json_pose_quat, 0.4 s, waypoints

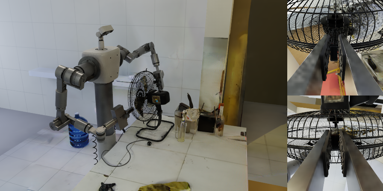R 257 -52 245, 35 92 18, 19 12 -98, 9. L 327 375 311, 15 -98 -9, 18 12 -98, 10. Camera 941 -1678 998, -32 88 -34, 94 34 0
{"right": {"position": [0.257, -0.052, 0.245], "rotation": [0.745, -0.636, 0.074, -0.187], "gripper": 0.009}, "left": {"position": [0.327, 0.375, 0.311], "rotation": [0.117, 0.017, 0.738, -0.665], "gripper": 0.010}}

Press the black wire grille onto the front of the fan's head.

{"right": {"position": [0.259, -0.051, 0.245], "rotation": [0.743, -0.639, 0.068, -0.186], "gripper": 0.000}, "left": {"position": [0.330, 0.375, 0.311], "rotation": [0.120, 0.016, 0.737, -0.665], "gripper": 0.000}}
